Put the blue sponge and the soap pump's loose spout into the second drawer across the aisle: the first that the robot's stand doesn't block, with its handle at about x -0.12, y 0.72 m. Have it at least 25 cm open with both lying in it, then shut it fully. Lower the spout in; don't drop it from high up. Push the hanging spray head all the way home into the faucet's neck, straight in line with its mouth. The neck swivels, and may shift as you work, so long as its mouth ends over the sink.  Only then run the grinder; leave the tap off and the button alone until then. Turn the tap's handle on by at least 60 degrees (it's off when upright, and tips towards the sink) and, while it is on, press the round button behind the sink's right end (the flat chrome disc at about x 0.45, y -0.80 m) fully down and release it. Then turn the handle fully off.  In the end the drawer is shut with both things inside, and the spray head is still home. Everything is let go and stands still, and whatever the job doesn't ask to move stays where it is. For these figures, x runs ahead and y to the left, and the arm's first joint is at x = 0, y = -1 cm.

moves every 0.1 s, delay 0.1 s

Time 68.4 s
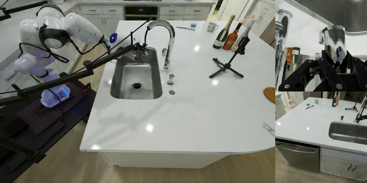C549 R516633492565553554433507574041e395553406

R481441499502510523490
R482435497502511526490
R491437494501511524490
R501441493501511521490
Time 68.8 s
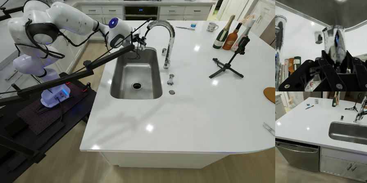C549 R511619493555565552438490578041e387547402

R512450492501508514490
R519457492501506508490
R521465493502504504490
R520471495502503503490
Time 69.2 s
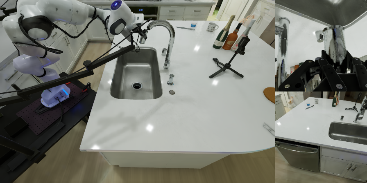C549 R513605491550572548445484582041e382543403

R520473495503503502490
R521471494503503501490
R521468493504503499490
R522465491504504498490
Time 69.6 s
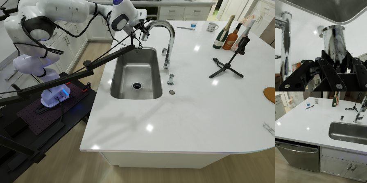C549 R517600490550572548446483582041e383544404

R521464491504504497490e502500505
R523462490504504496490e501499505
R524461490504504495490
R524459489503504494490
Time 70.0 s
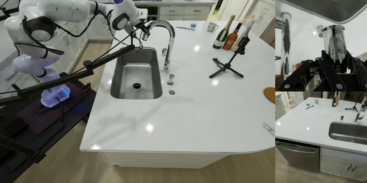C549 R518599490549573548447481582041e384544404

R521465490502504494490
R517470491502503495490
R511480494501502497490
R505491497500501498490
R503495498500501499490
R500499500500500500490
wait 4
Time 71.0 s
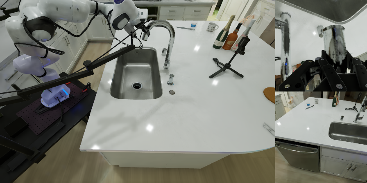C549 R518599490549573548447481582040e384544404

R500499499499501500540
R500499499499501500540
R500499499499501500540
R500499498499501500540
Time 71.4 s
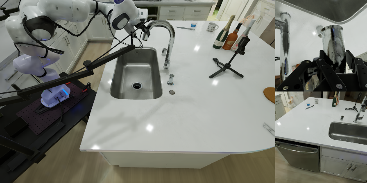C549 R517599491548573549447481582052e384544405

R496500493500501500532
R491501490500500500523
R477502482500500500514
R464502476500500499506
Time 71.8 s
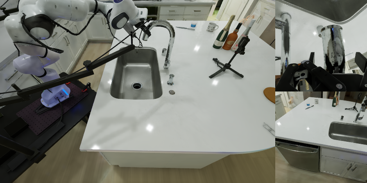C549 R517598490549573548447481583085e382543405

R471511467493494494500
R484520460485489489500
R505527462479484485500
R521527467476480482500
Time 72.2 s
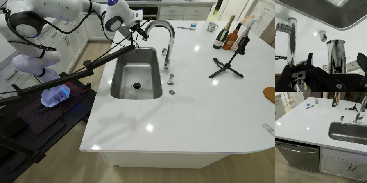C549 R510602480549574546441490580088e375539401

R531525472475478480500
R537524476475477480500
R541524480476476480500
R545526481476475480500
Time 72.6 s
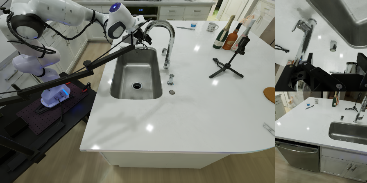C549 R518611469555576535428523565088e379541401

R551532483476475481500
R557538485476475482500
R564547491478477484500
R571554496479478485500
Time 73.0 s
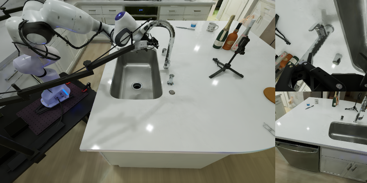C549 R530619461562574527423552537088e388548400

R574561504482481488500e566571511
R577565509484484490500e566580518
R572566512487487492500
R568565513490490493500
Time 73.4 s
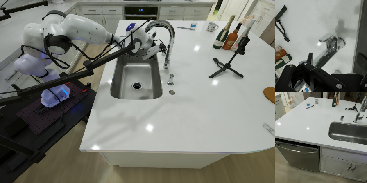C549 R548632459566571523425566511088e402562403

R554558509494493495500
R542552504497497497500
R529543500
R521534498
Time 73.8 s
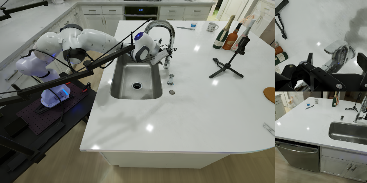C549 R561644462568569524429570502088e412578408

R514527499
R509523500
R505523500
R503523500
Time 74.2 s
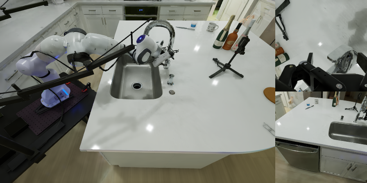C549 R565646461570568524430571502088e415584409

R502524500499500503500
R501522501
R501516502
R501508502
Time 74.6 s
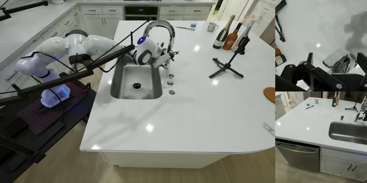C549 R565651461568569523429570500088e416587410

hold
R500497501
R499496500
R498497500
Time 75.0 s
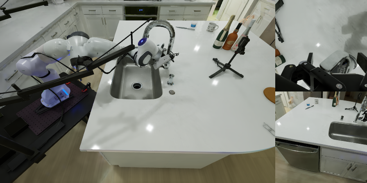C549 R566652461568569523428570501088e416589410

R497499499
R497500499
R497500499
R497500499
R497500499
R497500499
R497500499
R497500499
R497500499
R498500499
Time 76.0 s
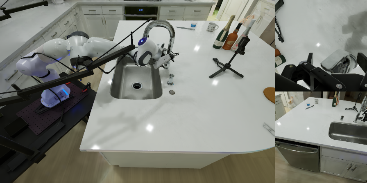C549 R566652461568569523428570502088e416589410

hold
hold
hold
hold
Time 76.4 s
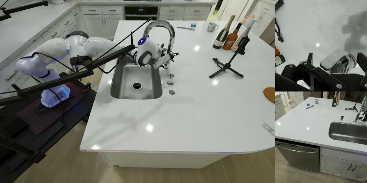C549 R565652461568570523428570501088e416588409

hold
R499502500
R497504500
R490506501
R484507502
R478505502
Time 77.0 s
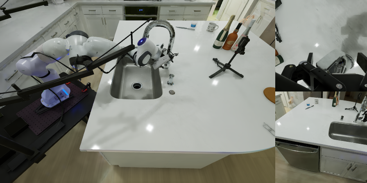C549 R564654461567570523428569500088e416587409

R474502501
R470504501
R467507501
R466512501
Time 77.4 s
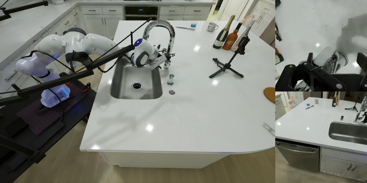C549 R559654462569569523429570500088e414582408

R466516502
R469520502
R473522504
R478521505
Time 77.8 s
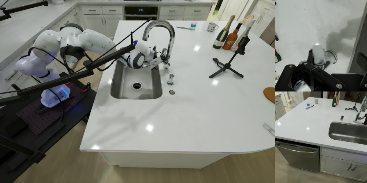C549 R551657460569569523429571501088e411576408

R482521507
R486518508
R489515509
R492511509
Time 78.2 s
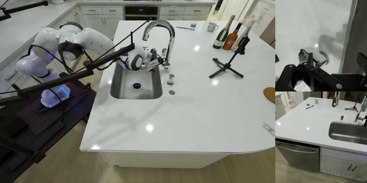C549 R547661459568569522429570501088e410574409

R495508510
R495507511
R496507511
R496507511
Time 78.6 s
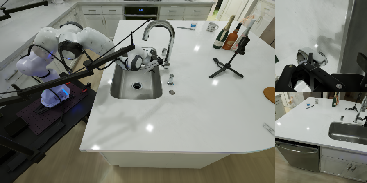C549 R547662459569569522429570501088e410573409

R496507511
R496507512
R496507511
R496507511
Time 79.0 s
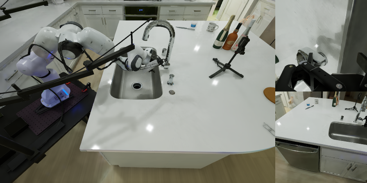C549 R546662459569569522429570502088e410573410

R496507511
R497500505500499500500
R498494499500500499500
R496488497
R495481496
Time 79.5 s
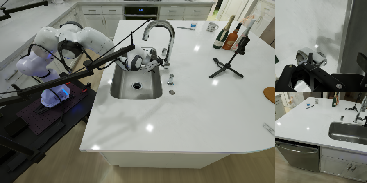C549 R546662458569570522429570502088e410572410

R496470477502509501500
R497462456504517503500
R501460435506526506500
R503462423507531507500
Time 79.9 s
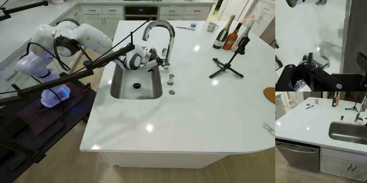C549 R545657451569570517428569510088e407568408

R510473421509533507500
R518484423511533506500
R531499429512533504500
R544508433513532502500
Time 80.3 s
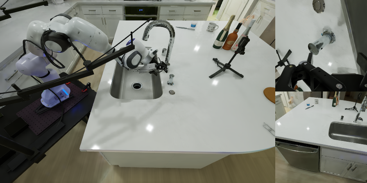C549 R547650425567574499432562539088e403563405

R556516438514531500500
R565523442515530499500
R566525449513527498500
R564524455512524497500e540595509
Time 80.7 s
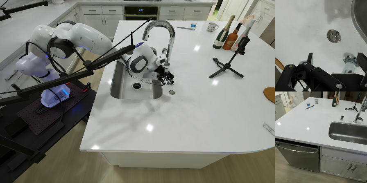C549 R557653403562577486447555565088e408571404

R554519467510518497500
R544514478507513497500
R532508491505507497500
R523504497503504497500
